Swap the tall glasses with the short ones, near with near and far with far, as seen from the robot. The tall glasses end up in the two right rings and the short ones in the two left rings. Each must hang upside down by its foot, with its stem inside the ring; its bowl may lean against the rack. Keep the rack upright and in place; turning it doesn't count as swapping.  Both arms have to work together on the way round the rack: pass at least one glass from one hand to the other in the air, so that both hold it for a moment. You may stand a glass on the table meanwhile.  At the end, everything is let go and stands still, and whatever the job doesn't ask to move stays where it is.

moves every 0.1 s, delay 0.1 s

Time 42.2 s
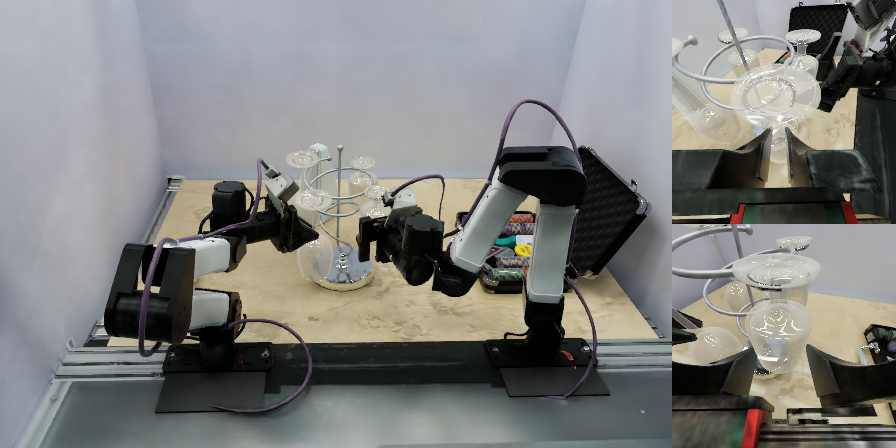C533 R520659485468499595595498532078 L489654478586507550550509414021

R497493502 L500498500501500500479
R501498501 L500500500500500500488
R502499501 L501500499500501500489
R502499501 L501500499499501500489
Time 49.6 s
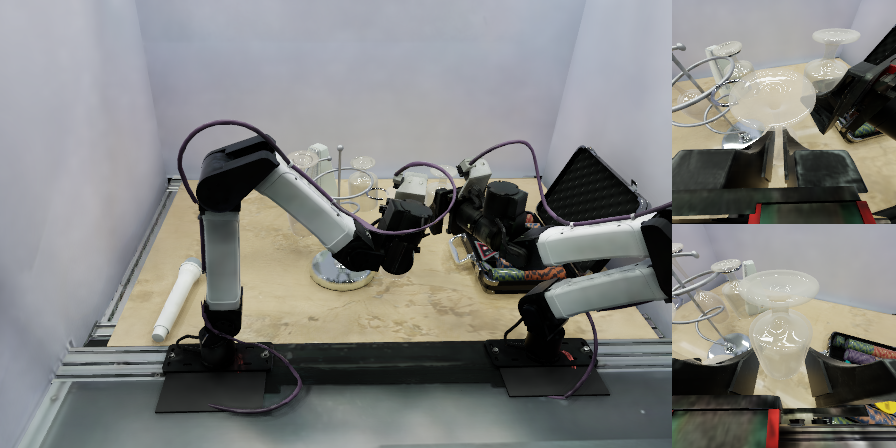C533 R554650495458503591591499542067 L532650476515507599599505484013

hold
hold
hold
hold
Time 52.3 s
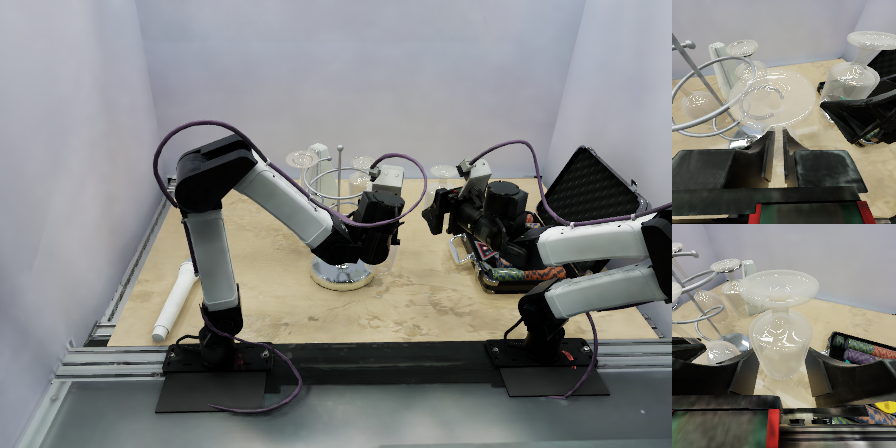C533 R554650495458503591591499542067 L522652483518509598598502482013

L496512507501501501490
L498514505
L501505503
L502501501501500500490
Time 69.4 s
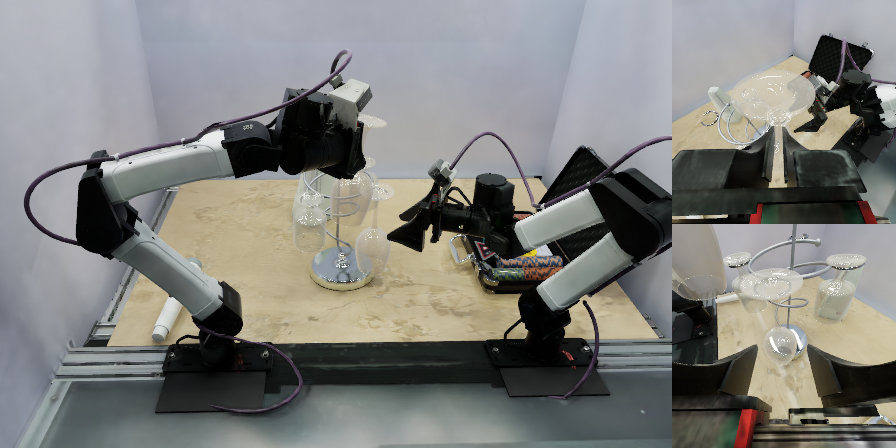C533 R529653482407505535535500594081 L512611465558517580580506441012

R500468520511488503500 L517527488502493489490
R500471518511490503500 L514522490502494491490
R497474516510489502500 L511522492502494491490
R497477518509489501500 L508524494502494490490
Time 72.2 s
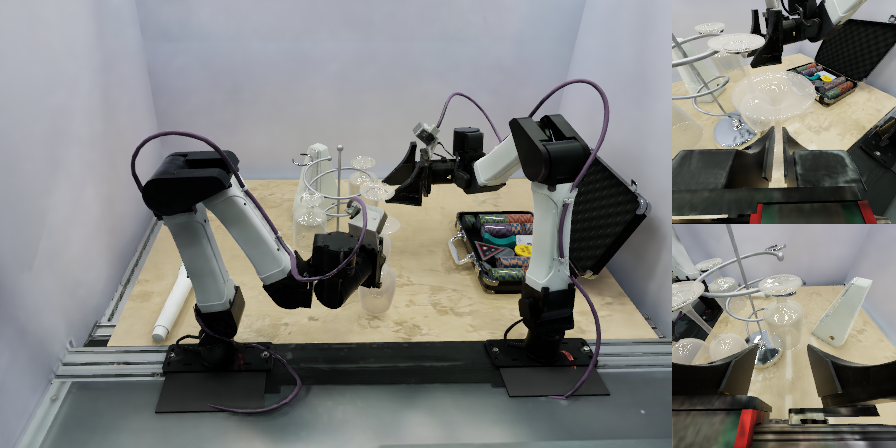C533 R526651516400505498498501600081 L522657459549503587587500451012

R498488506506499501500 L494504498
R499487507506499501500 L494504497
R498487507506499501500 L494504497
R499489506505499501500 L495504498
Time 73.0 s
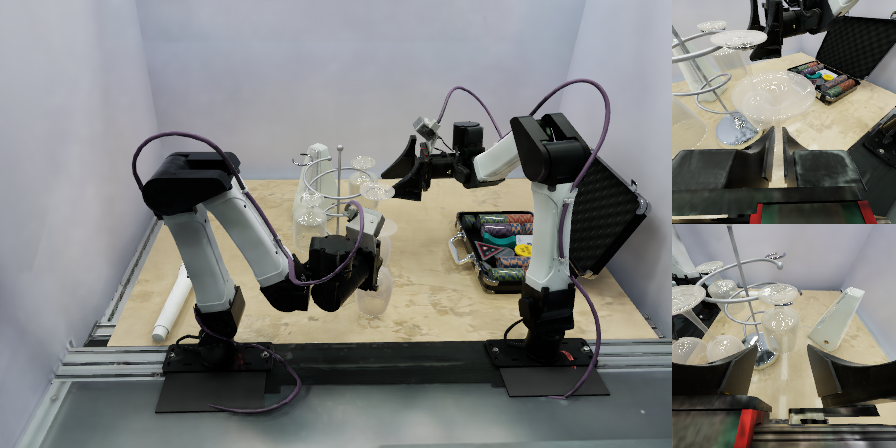C533 R526648518400504497497496600081 L520658458549502587587501451012

hold
hold
R494497499 L500503500500501498490
R488495497501499500500 L501506500500501496490
R478494496 L501512499500501497490
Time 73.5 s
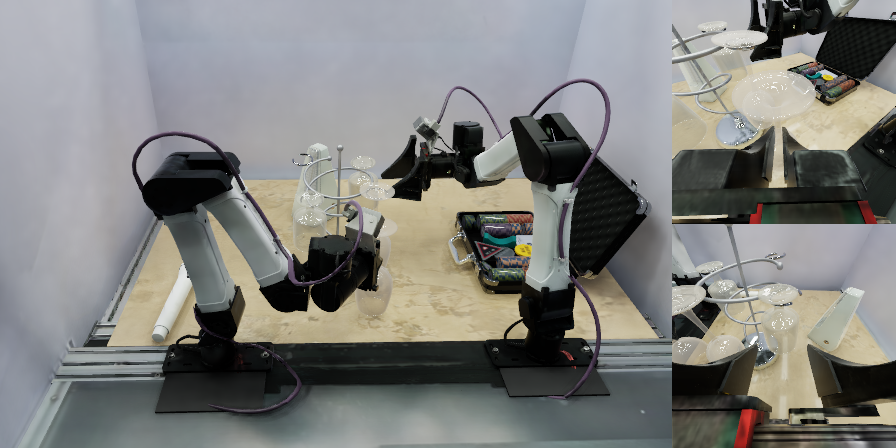C533 R526647518400504497496495600081 L520659458549502587587500451012

R470495496502499500500 L503516499
R465499495 L502515499500501499490
R465504497 L502513500500501500490
R472505499499501500500 L502506500
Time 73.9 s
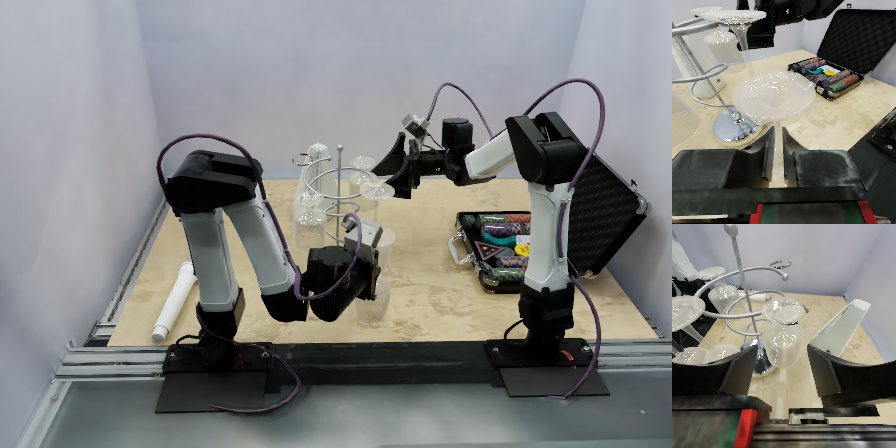C533 R517646516400505493493493600081 L519664458549502587587501451012

R477504499 L502504499
R485500500 L501504499
R491498501 L502504499
R494497502 L502504500
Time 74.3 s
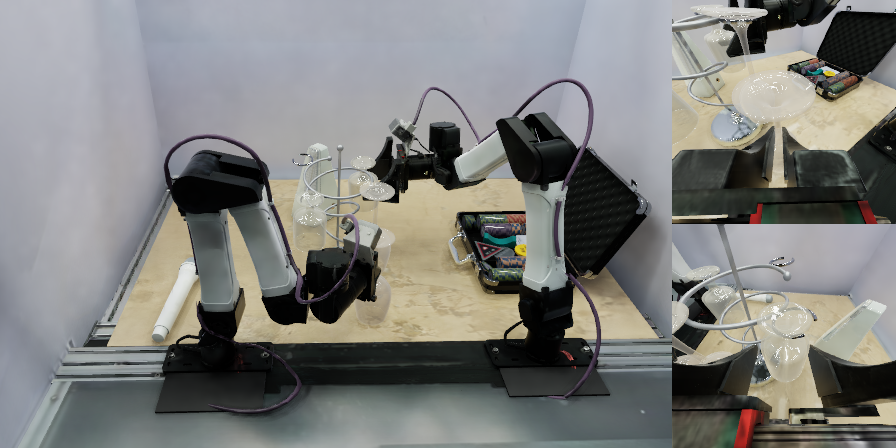C533 R513648515400505493493495600081 L520664458549501587587500451012

R495497502 L502504499
R495497501 L502504499
R495497501 L501503500
R496498500 L501503500
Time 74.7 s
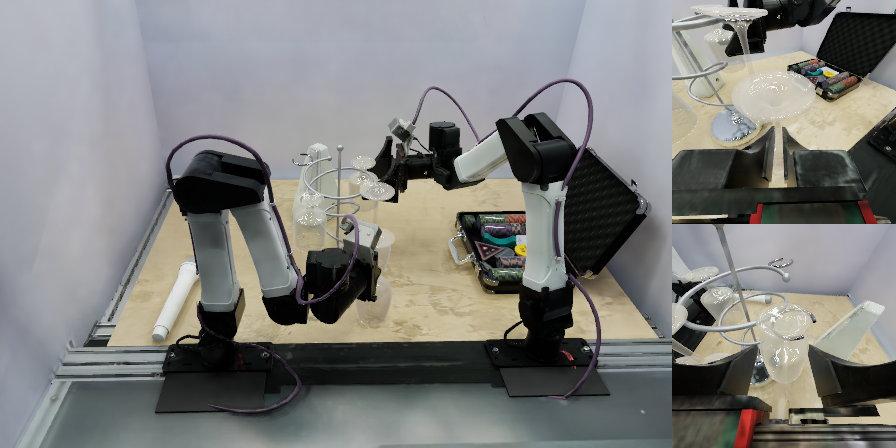C533 R512648516400505494494494600081 L520664458549501587587500451012

R497499500 L501503500500500502540
L501503500500500502540
L501503500500500502540
L501502500500500501540
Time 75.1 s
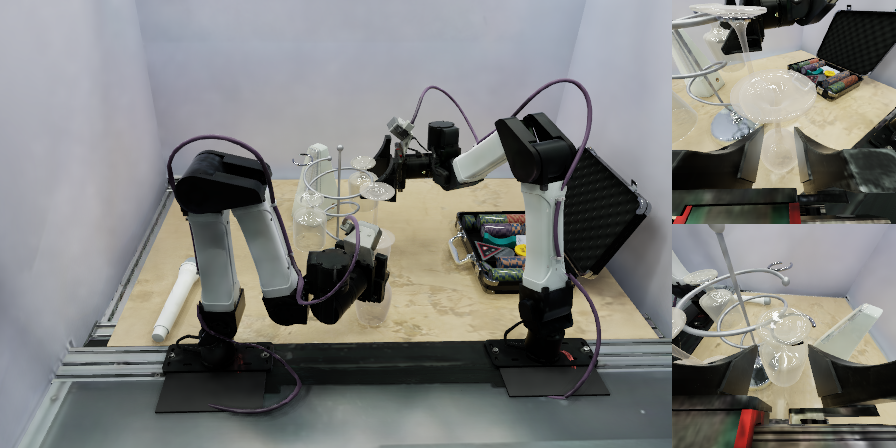C533 R512647516400504494494494600081 L520665458549502587587501451058

L501500500500500500536
L501499500500500500524
hold
hold
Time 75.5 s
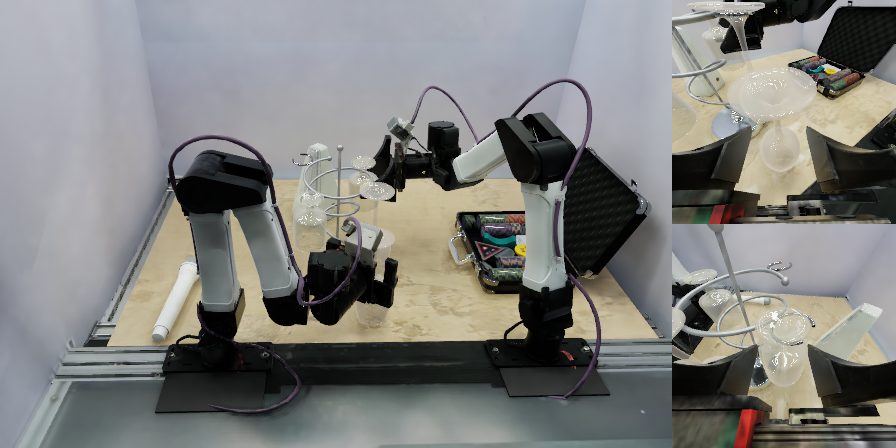C533 R512647516400504494494494600081 L520666458549502587587502451088

L501498500
L501497500
R500501499500500500474 L501497500
R500501499500500500474 L501497500
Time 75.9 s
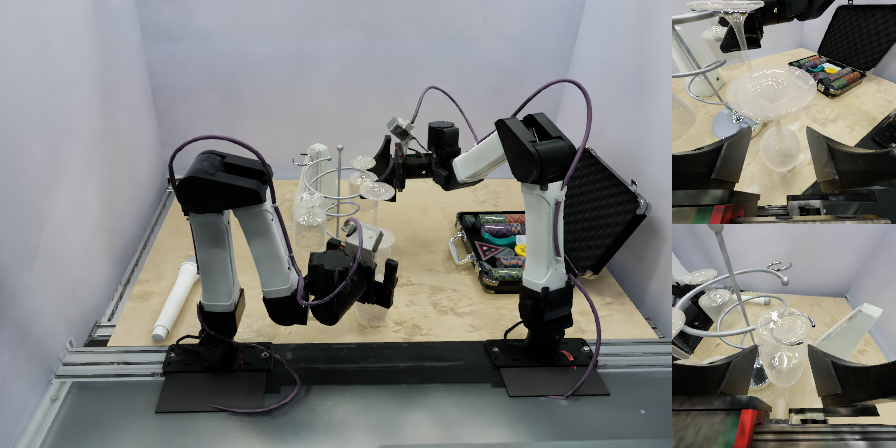C533 R512647516400504494494494600075 L520666458549502587587503451088

R500501499500500500481 L501497500
R500501499500500500490 L501497500
R500501499500500500490 L501498500
R500501499500499500490 L501498500
L492499495500498502500
L484501490501496504500
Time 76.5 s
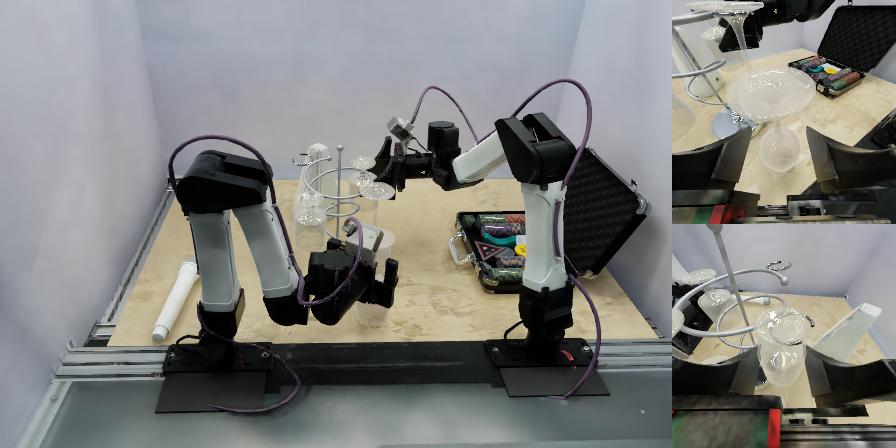C533 R512647516400504495495494600066 L520665458549502587587502451088

R500493498499499499490 L478495480502497506500
R501486497 L472491476503496507500
R504488501498499499490 L474482481504497507500
R507490506 L478475488504497506500
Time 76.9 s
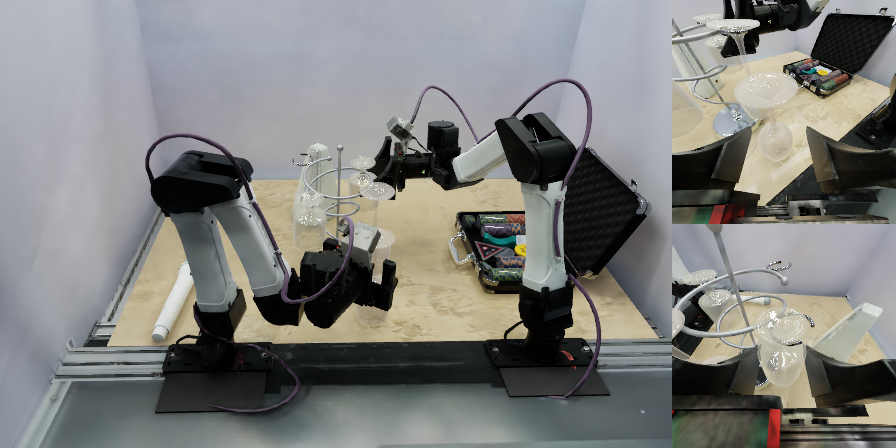C533 R512647516400505494494496600066 L517657449553500585585499447088

R510492510499499499490 L484472494505497508500
R510492511 L490478496505497508500
R510491512 L496474495506501508500
R509491512 L498474494507504509500
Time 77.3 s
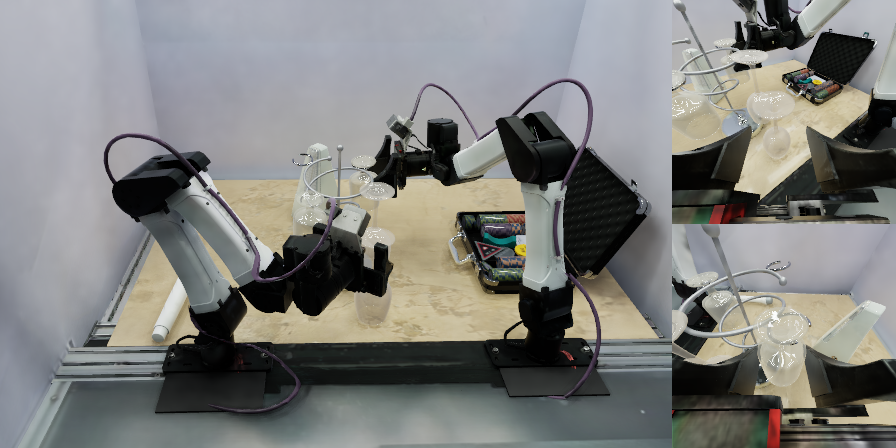C533 R513647516401506491491498600066 L515647447553498585585500447088

R509491514 L500467493507507508500
R508491514 L502473493505506506500
R510491517503502501490 L508474499504508505500
R511491518503502501490 L513477504503510506500
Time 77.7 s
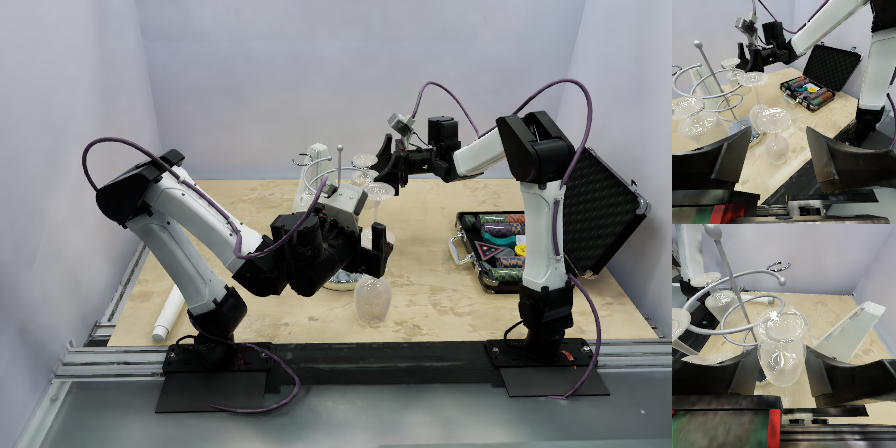C533 R514646518401505491491498600066 L515635445558495582582500442088

R511492517 L516475508503511505500
R513492518 L522474514501513502500
R515493520 L529481515500517502500
R527485523502502501490 L535493518499521505500
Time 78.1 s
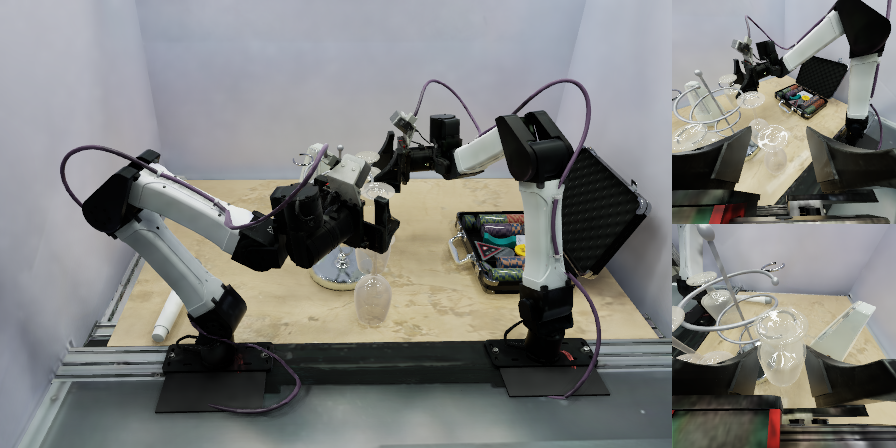C533 R515646521401505490490497599066 L519625451563493578578499437088

R538477524503504501490 L537500518498525505500
R532478515503503501490 L531505508498522505500
R533477502501503501490 L525507505498524505500
R535475489500503501490 L520505504498525504500
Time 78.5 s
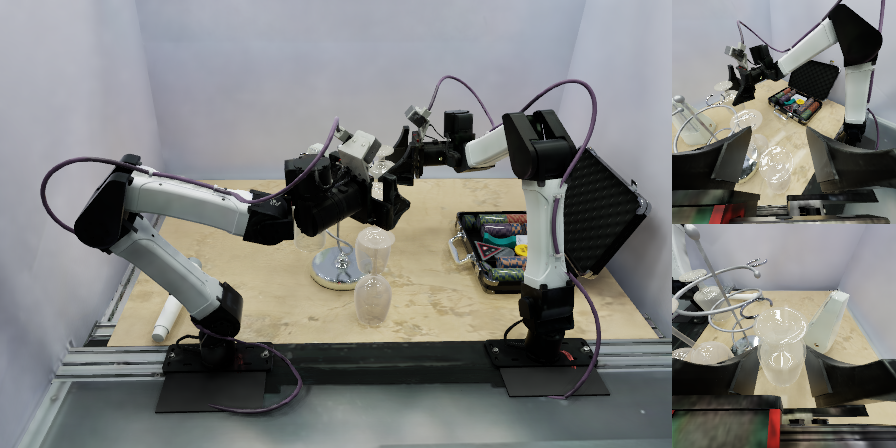C533 R525645529400506498498500600066 L526624459576497565565501424088

R530473484 L515501505498521502500
R528464476499504501490 L504495504497520500500
R524458472498506500490 L499491497498522500500
R518463471497506500490 L496490496498521499500
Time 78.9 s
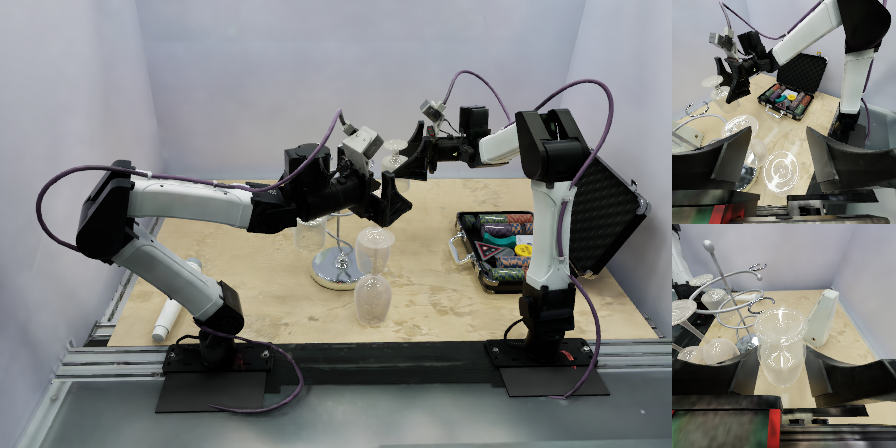C533 R532639525400505502502501600066 L526624462584501554554501416088

R509462467497504500490 L491488498499517498500
R502466466497502500490 L491490493498517499500
R498471462495501500490 L488492493498516499500
R497479467495501500490 L491492494499513499500
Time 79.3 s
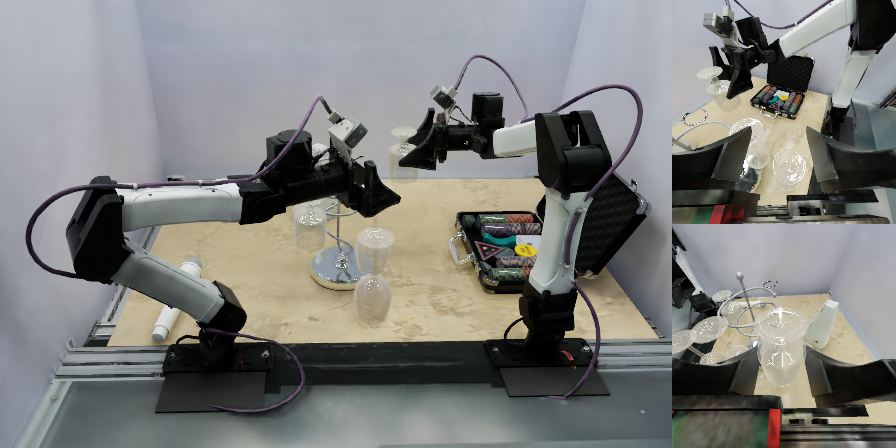C533 R533628515400505504504501600066 L520620465590500543543499410088

R496477465496501500490 L491491494499511499500
R498475465497503500490 L491492494499511499500
R498474463497503500490 L489491498499509499500
R495473458498503500490 L487490499500508498500
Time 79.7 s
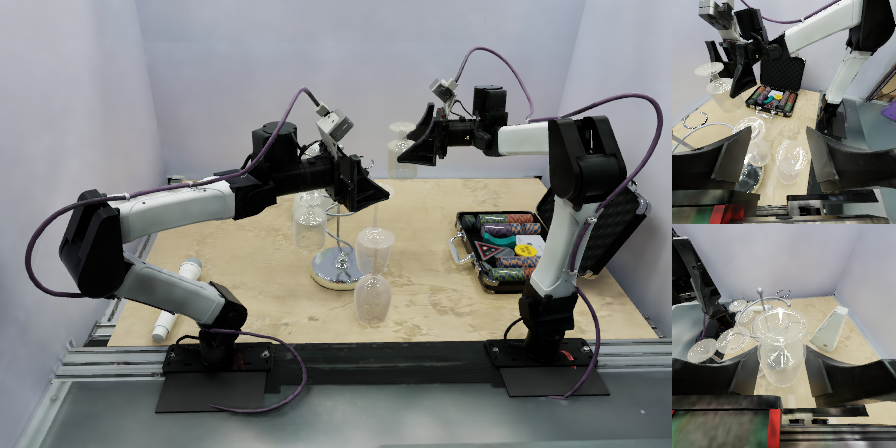C533 R531622507400505505505503600066 L516619464593499537537498407088

R493475457498503500490 L488490497500509498500
R494484464497504500490 L491492496500509498500
R492492465496503500490 L491493496500509499500
R490496466497503500490 L491493495500510499500
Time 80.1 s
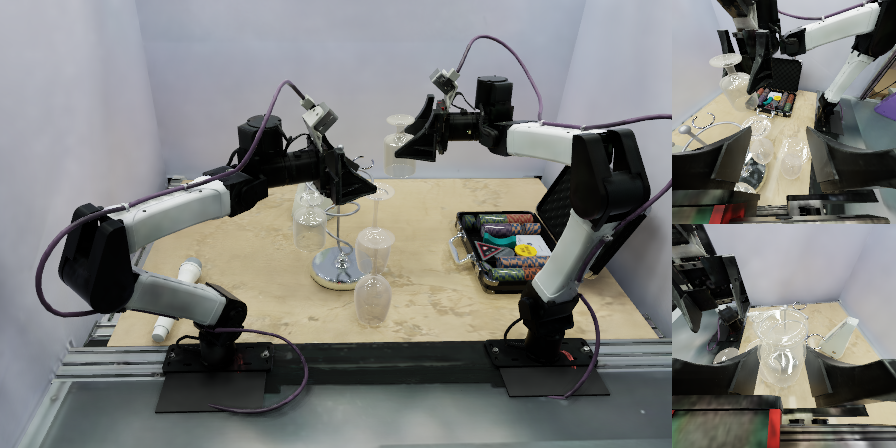C533 R528614495400504504504502600066 L512616465595498531531498405088

R488499466497503500490 L490493497501510499500
R487498466498502500490 L489494499502511498500
R490497471 L490497500502512499500
R491498476499502500490 L490499501502512499500
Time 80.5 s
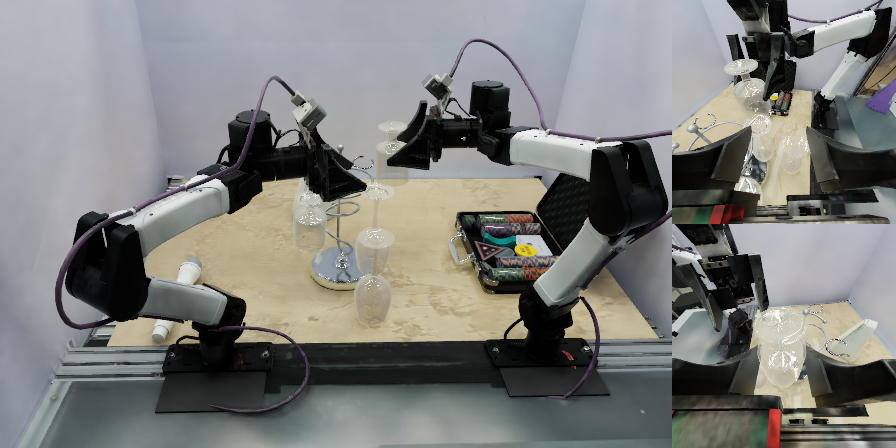C533 R522614483400504502502504600066 L507615465597496524524499403088

R493500481 L490502504501509500500
R494501483 L490506508499506500500
R496501485 L494506507499504500500
R497499485500502500490 L498505505
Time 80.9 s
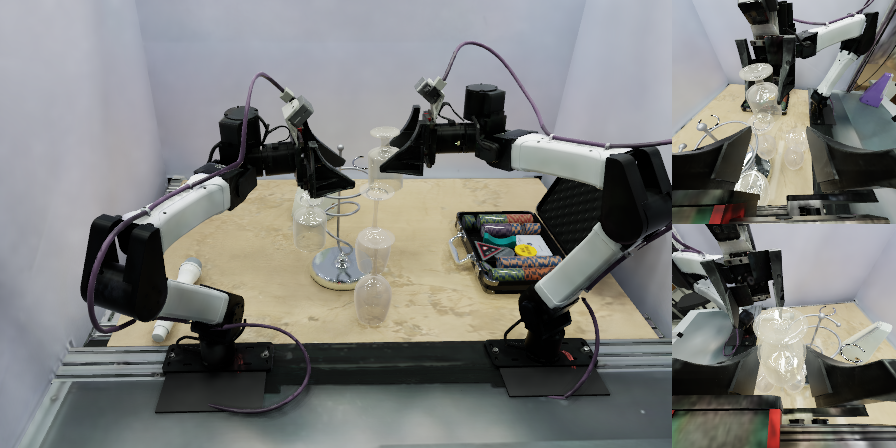C533 R519615478400506502502505600066 L504615467598496520520500402088

R496495488502502501490 L501505502
R496492489502502502490 L501505503
R495490490503502503490 L501506505
R497489491503502503490 L501506505
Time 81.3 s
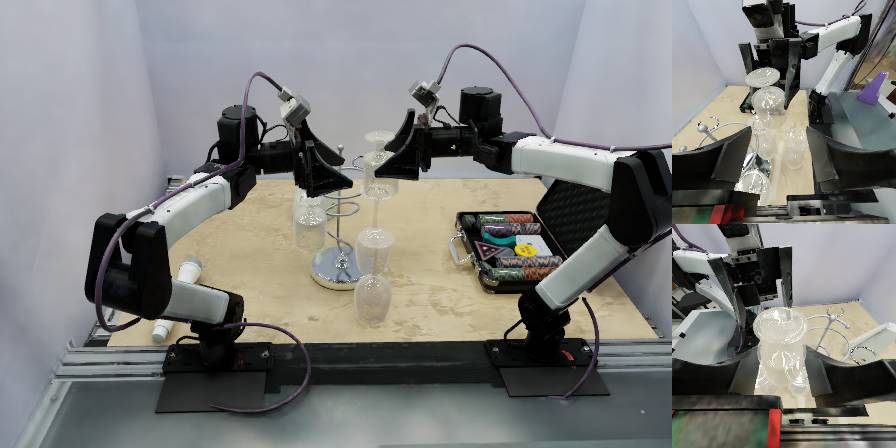C533 R516615474400506501502505600066 L504614466599496517517501401088

R498488493504502503490 L500506505
R499487494504502504490 L500506504
R499486494504501504490 L499505503
R499485493504501505490 L500503501
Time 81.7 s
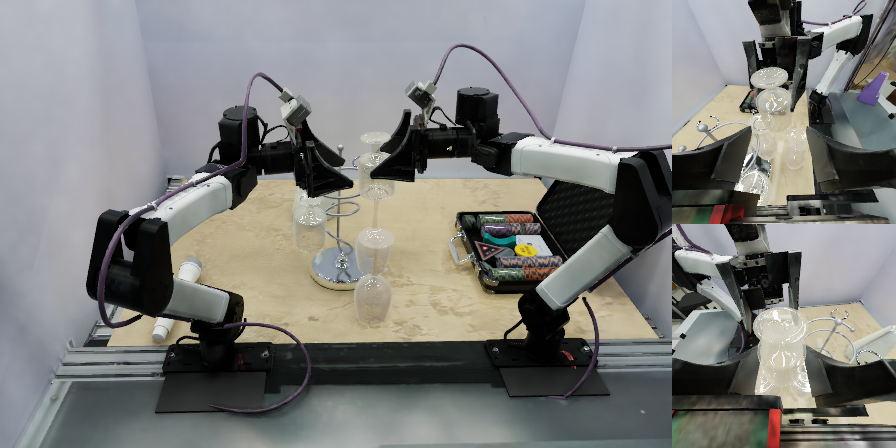C533 R514615472400506501501505600066 L504616467598496517517499401088

R499484493504501505490
R501484495505501505490
R502484497505501505490
R504484499505501505490
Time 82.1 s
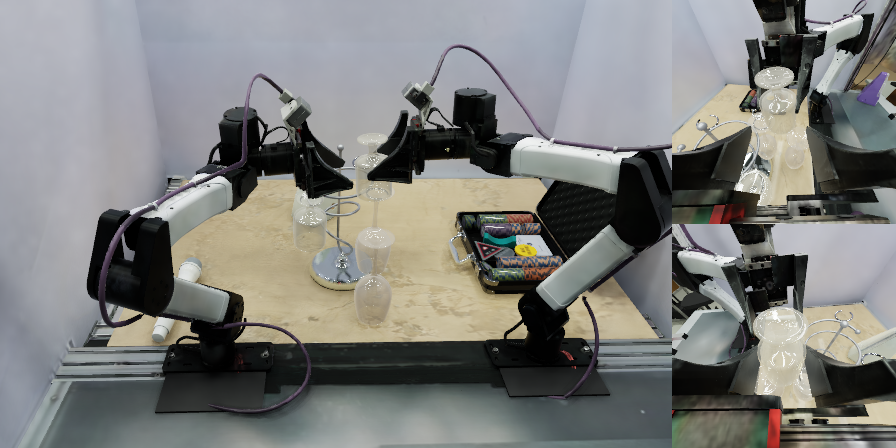C533 R513614471400506500501505600066 L504616468598496517517499402088

R504484499505501505490
R504484499505501505490
R504484499505501505490
R503485499505501505490
R502489500503501503490
R501495501
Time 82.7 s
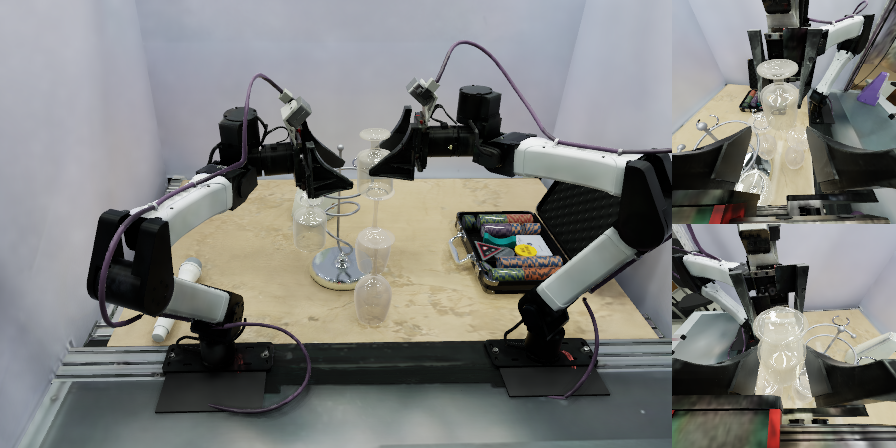C533 R514610470400502501501501600066 L504616468598496517517499402088

R500501502
R500502502
R500502502
R500502502
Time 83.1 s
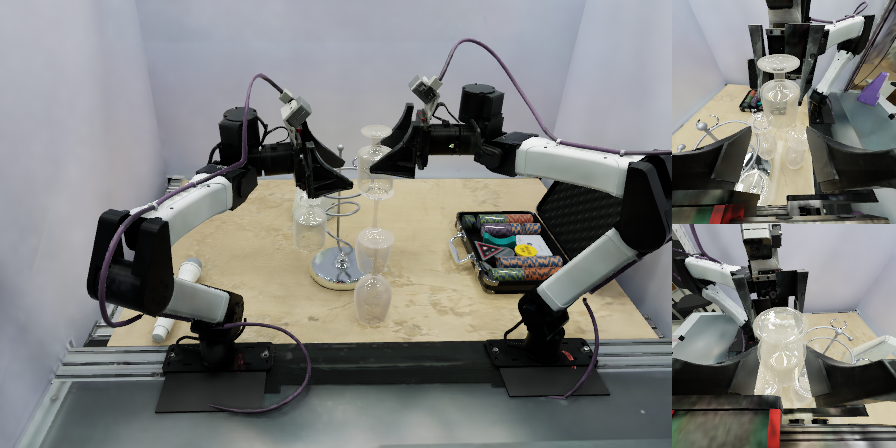C533 R514610470400502501501501600066 L504616468598496517517499402088

R500502501
R499502501
R499502500
R499502501
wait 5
R500498499
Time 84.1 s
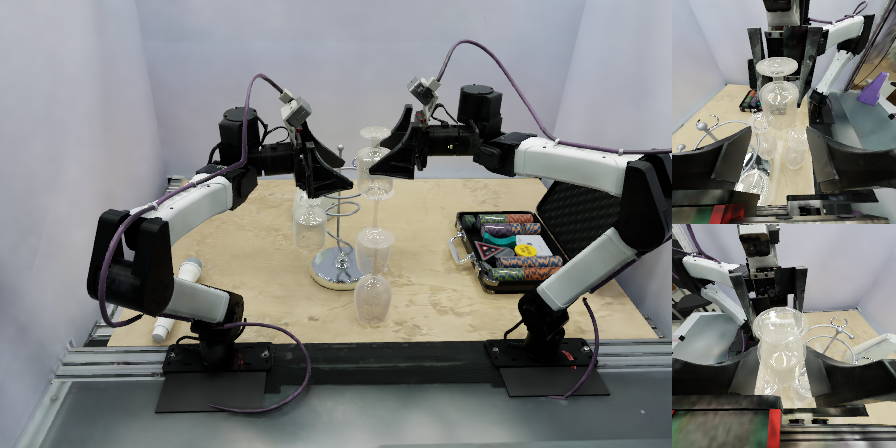C533 R514611470400502501501502600066 L504616468598496517517499402088

R500498499
R500498500
R501498500 L503503501501501499500
R501498500 L506506501503503497500
R500497499 L516512504502504496500
R500497499 L525514506502504496500
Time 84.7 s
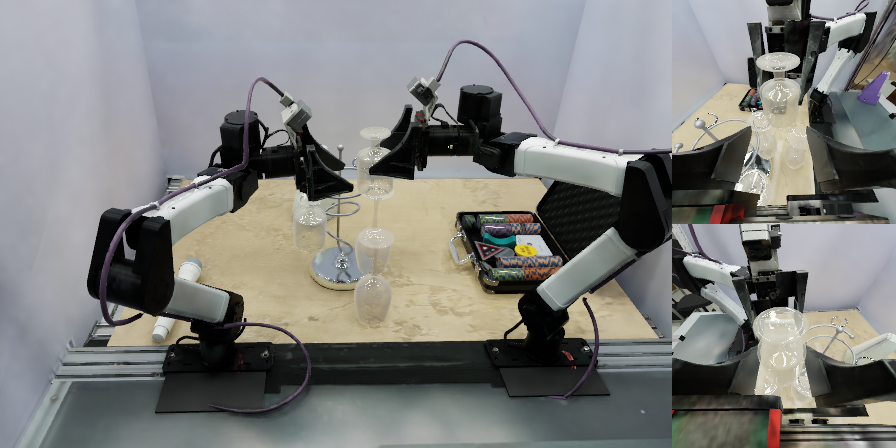C533 R514611470400503501501502600066 L506621468599496515515497401088

R500497499 L533507505502503496500
R501498500 L536499506503500497500
R500498500 L530493504503499497500
R500498500 L525488502505500497500
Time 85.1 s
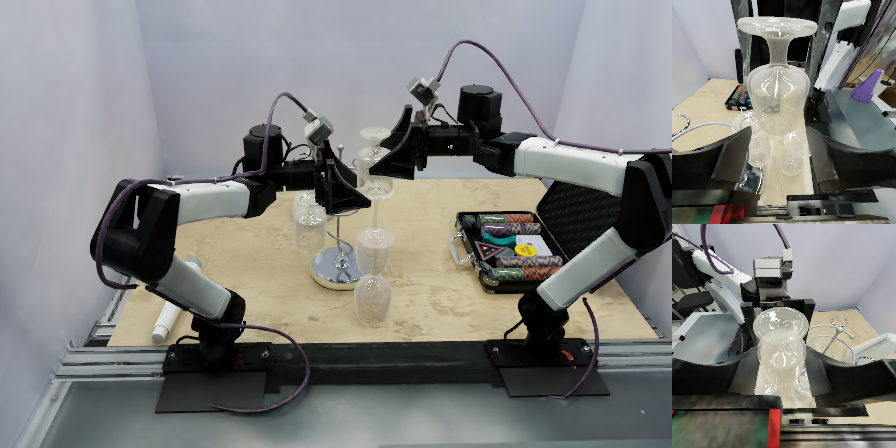C533 R514611470400503501501502600066 L517628468600499509509491401088

R500498499 L514484505506498496491
R500498500 L508479505507498495491
L503477505508498495493
L503477504508499495500
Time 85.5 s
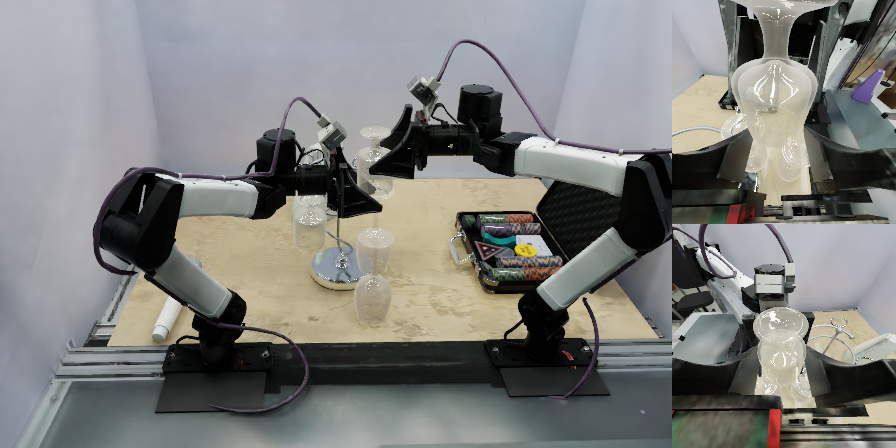C533 R514611470400502501501501600066 L519629468599499510510490401079

L503478503507499496500
L503478503507499496500
L502480502507499496500
L501487501505500497500
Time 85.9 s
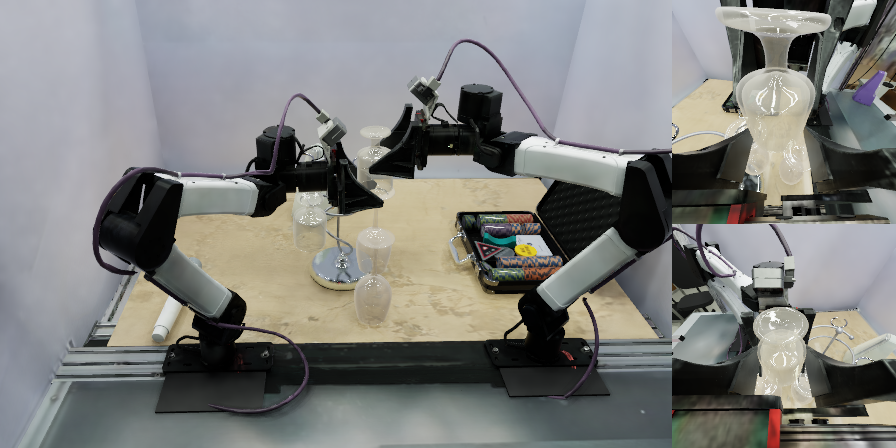C533 R514611470400502501501501600066 L520625469599496511511494401079

L500494501503500499500
L500498500
L500499500500500500477
L500501499499500500477
